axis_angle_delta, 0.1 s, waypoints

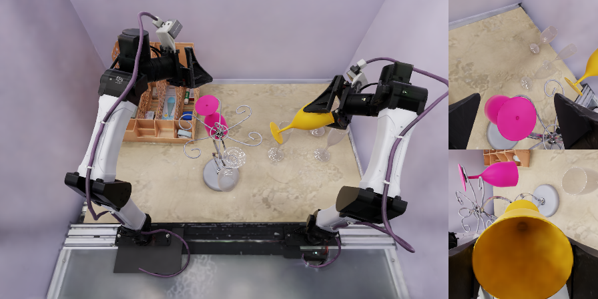R 280 -253 371, 51 67 -54, 3 -64 -77, 80. L 378 88 429, 58 -75 -32, -62 -65 43, 88. Camera -161 11 951, 49 0 -87, 0 -100 0

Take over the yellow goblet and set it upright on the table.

right position: -2.0 0.2 -7.1; rotation: -0.98 -0.10 0.17 23.1; gripper: 4.0
left position: -1.5 -1.2 -1.9; rotation: 0.61 -0.46 -0.64 16.3; gripper: 8.8
